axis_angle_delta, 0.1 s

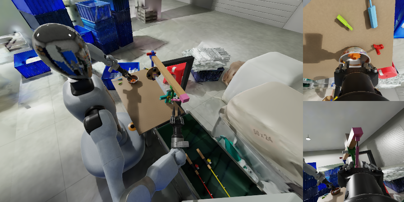R 452 -245 668, 47 80 37, 88 -40 -26, 28. L 400 455 456, 61 -30 -74, 45 89 0, 43. Camera 75 -585 1304, 32 57 -76, 87 -49 0

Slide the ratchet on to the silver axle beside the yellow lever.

right position: 0.0 0.0 0.0; rotation: 0.82 0.13 -0.55 0.1; gripper: 2.8
left position: 0.4 -0.3 -1.3; rotation: -0.90 -0.21 0.38 0.4; gripper: 4.4
